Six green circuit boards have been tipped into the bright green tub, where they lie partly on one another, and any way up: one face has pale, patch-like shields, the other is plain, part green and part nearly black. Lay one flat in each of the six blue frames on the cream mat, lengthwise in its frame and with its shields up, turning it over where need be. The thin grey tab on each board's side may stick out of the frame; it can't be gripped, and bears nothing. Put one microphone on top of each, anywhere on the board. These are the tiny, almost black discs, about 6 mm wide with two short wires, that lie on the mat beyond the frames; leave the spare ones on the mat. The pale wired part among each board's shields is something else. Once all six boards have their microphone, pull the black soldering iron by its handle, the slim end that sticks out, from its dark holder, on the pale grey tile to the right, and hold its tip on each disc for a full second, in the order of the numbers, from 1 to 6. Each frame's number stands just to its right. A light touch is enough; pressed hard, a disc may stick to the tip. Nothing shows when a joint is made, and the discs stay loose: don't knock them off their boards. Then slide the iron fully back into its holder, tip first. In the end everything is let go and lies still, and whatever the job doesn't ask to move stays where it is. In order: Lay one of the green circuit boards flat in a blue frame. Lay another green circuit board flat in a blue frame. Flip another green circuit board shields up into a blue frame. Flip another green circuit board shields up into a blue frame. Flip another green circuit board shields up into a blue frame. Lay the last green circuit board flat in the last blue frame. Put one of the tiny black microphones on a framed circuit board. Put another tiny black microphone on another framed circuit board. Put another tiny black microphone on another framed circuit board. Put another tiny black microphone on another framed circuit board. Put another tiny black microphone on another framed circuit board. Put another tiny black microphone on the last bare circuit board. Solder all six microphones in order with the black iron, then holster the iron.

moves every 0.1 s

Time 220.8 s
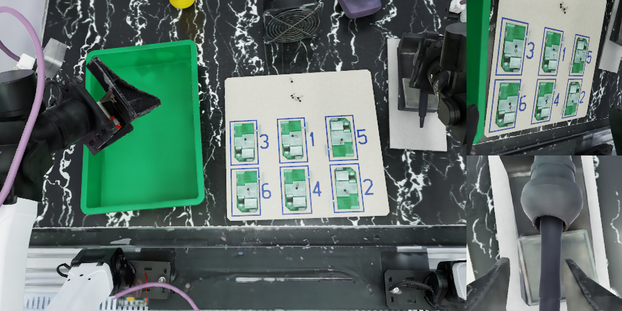C572 R580690349515562577598501480035 L449654315544561566571431516087

R507509495500504499500
R506507496500503499500
R505503498
R503500501
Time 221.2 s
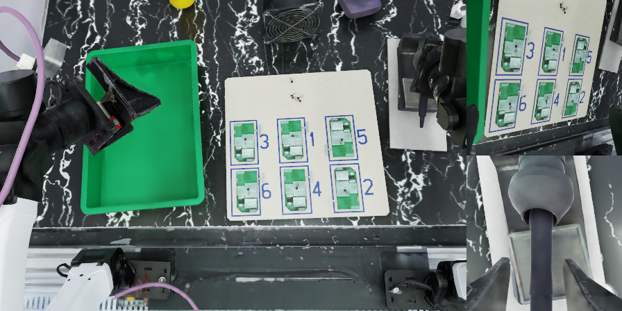C572 R581692348518562577597500477035 L449654315544561566571431516087

hold
hold
hold
hold
R499501499
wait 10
R500508499499500500495
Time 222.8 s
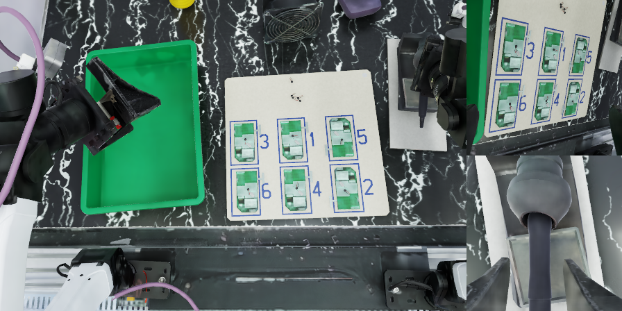C572 R582692348518561577597500477035 L449654315544561566571431516087

R500514500499500500495
R500518500499500500495
R500516502
R500509505
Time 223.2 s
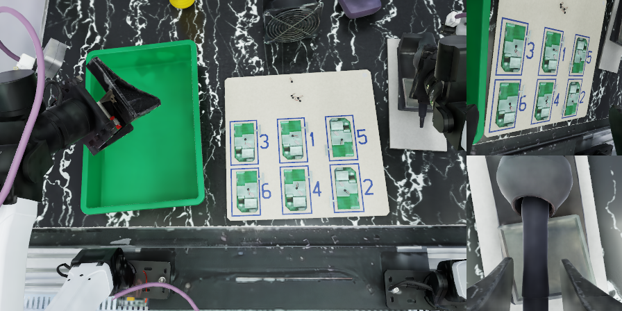C572 R582698346518565574597499477030 L449654315544561566571431516087

R500504508504500500500
R500503508505500500500
R501505507504500500500
R501505506504500500500
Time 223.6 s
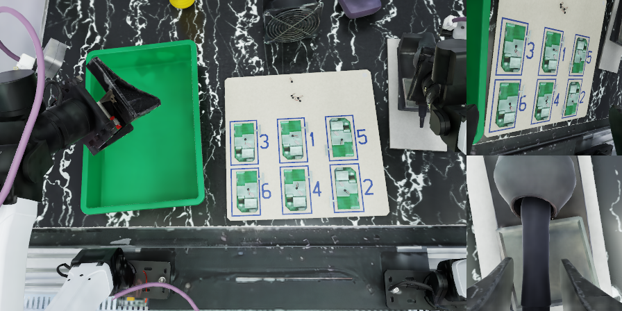C572 R582701347518564575597499477030 L449654315544561566571431516087

R501502506504500500500
R501498506504500500500
R501496506504500500500
R501495506503500500500
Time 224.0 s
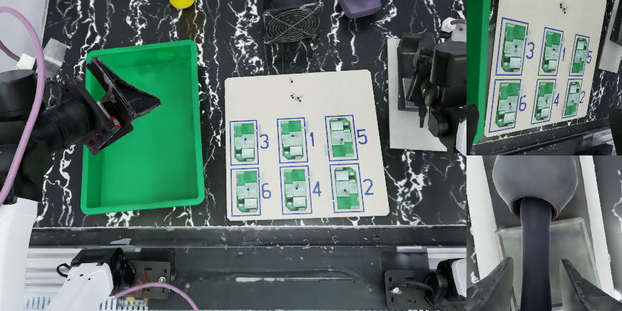C572 R582702347518563575597500477030 L449654315544561566571431516087

R501496505
R501497504
R500497504
R500497503
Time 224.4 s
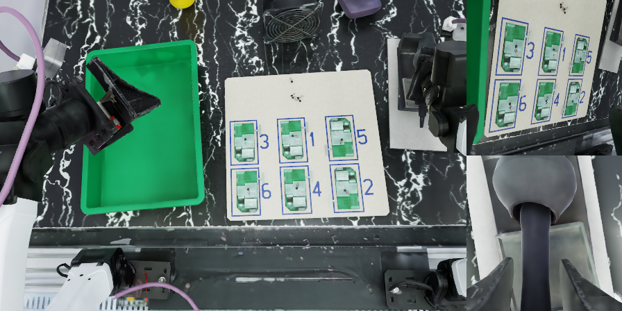C572 R582702348518562576597500476030 L449654315544561566571431516087

R500498502
hold
hold
hold
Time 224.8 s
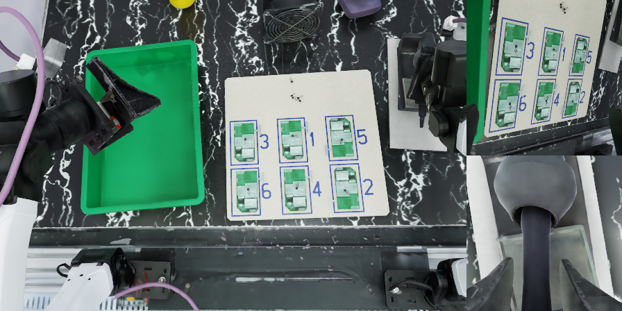C572 R582701348519562576597500476030 L449654315544561566571431516087

R499500500500500500470
R499500500500500500470
R500500500500500500481
R500500500500500500484
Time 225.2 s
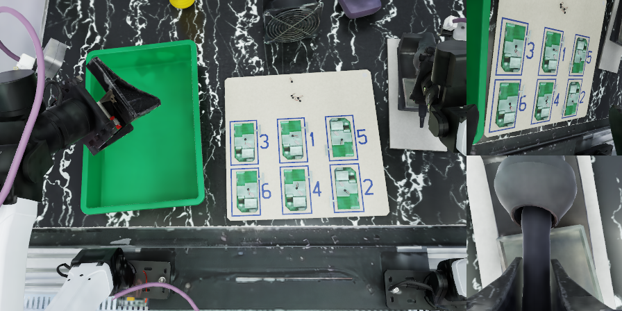C572 R582701348518562576597500476017 L449654315544561566571431516087

R500500500500500500485
R500500500500500500484
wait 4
R499498497500500500508
R499496495
R499496495
R499496495
R499496495
R499496495
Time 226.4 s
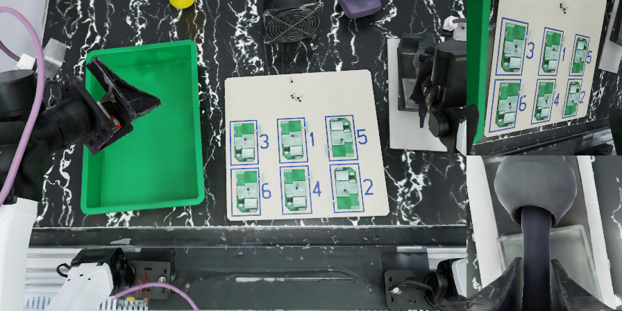C572 R582701348518562576597500476017 L449654315544561566571431516087

R499496495
R500497497
R499498496
R499499496
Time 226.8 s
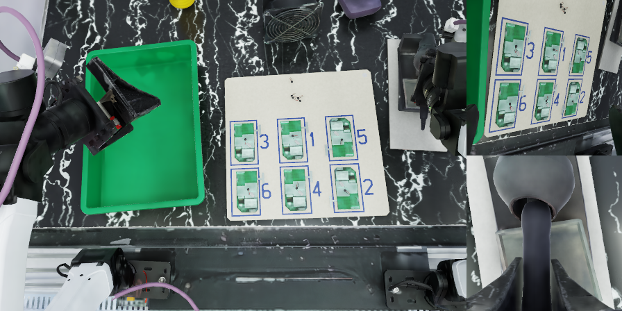C572 R582701347518562576597500476017 L449654315544561566571431516087

R499499496
R500499498
hold
hold
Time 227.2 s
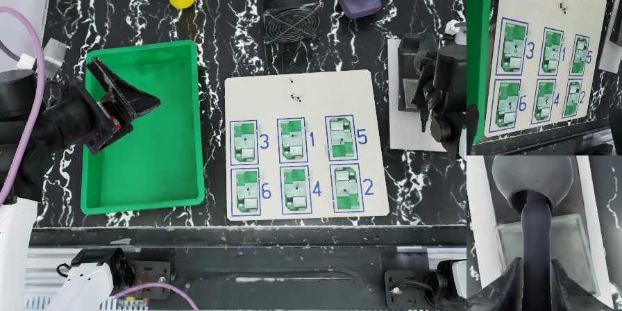C572 R582701346519562576597500476017 L449654315544561566571431516087

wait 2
R498499495
R496498489
R495497484
R495496485
R497498487
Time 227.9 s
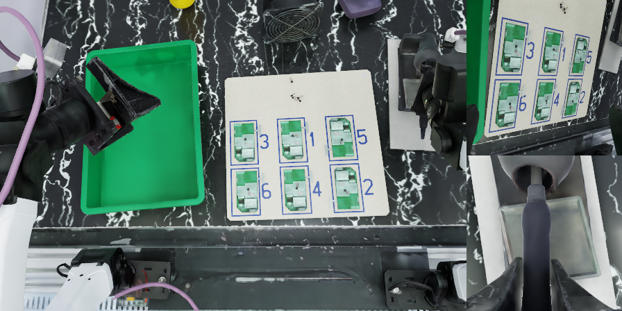C572 R581699341518561577597501477017 L449654315544561566571431516087

R499501492
R499502492
R498502492
R497501490
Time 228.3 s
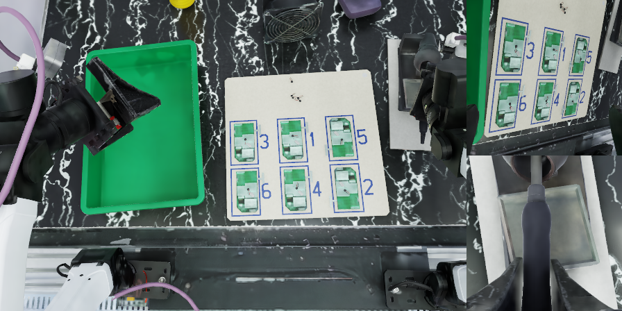C572 R580699339518561577597501476017 L449654315544561566571431516087

R497500490
R499500493
R500502495
R500503497
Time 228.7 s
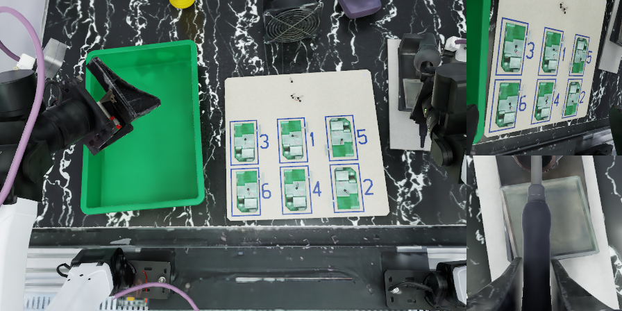C572 R580698337518561577597501476017 L449654315544561566571431516087

R500504498
R500503498
R500503499
R500503499
R500503499
R500502499
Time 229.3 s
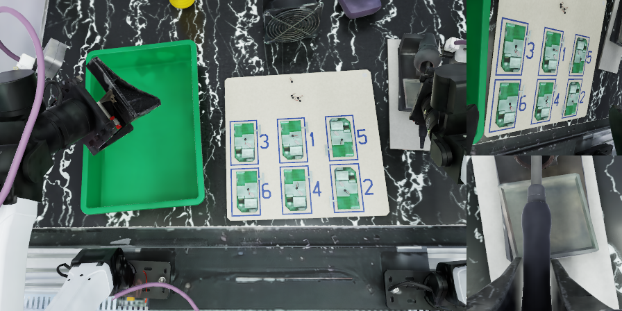C572 R580698337519561577597500476017 L449654315544561566571431516087

R500502499
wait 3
R497499490499500501490
R494497480
R491495470
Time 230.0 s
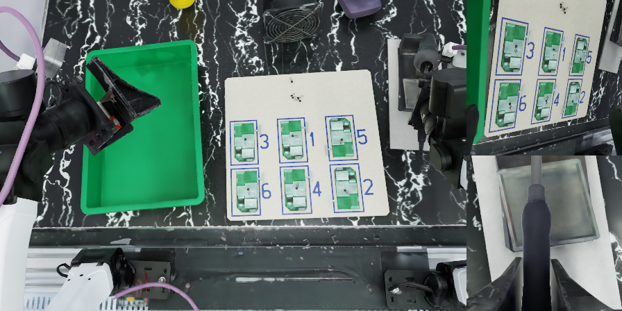C572 R578699333518563576597500476017 L449654315544561566571431516087

R490490467
R489489464500499500490
R489491459499497500490
R492496466498497500490
